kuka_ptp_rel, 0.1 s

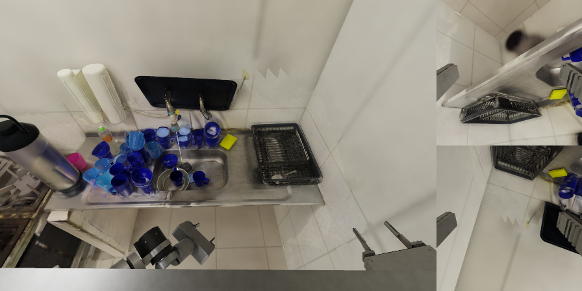R joints 41 -106 -56 -118 98 38 66, 256 -436 557, 93 1 -36, -13 95 -30, 78. L joints -89 -98 -48 71 19 -40 -9, 331 51 274, 51 -30 -80, 63 77 12, 78. Torso joints 338. Base. Camera 81 -2 1109, 66 0 -75, 1 -100 0

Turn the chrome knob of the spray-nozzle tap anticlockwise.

R: GRIP(76.8)
L: GRIP(77.7)
SET_base({forward 4.6, left 2.0, turn_left 0.02})
